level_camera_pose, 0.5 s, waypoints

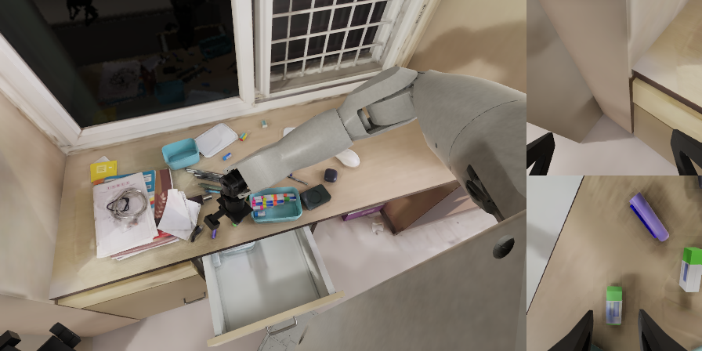R -95 818 352, -10 99 -9, -69 0 72, 35. L -512 712 -9, -69 60 39, 57 12 81, 89. Base. Head -57 58. Camera 866, 0 84 54, 100 0 0
R476704338490599491431500572035 L372678248431560539557512581089 B500500500 E500500

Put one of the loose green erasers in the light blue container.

R476711338491599491431500572035
